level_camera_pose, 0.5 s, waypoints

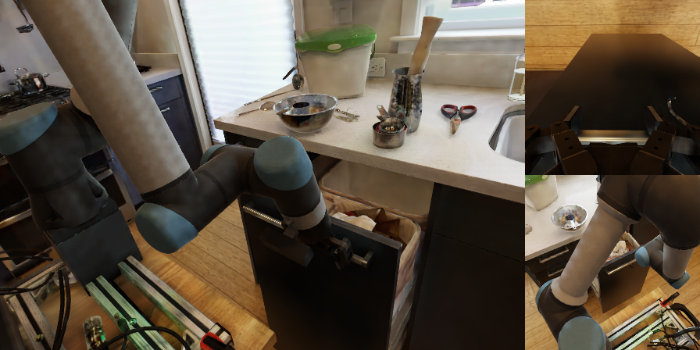R 62 475 455, 22 94 25, -75 0 66, 70. Camera 382, -7 51 86, 99 13 0
R515619364522594525425500566070

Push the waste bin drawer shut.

R522619371522594525425500566070
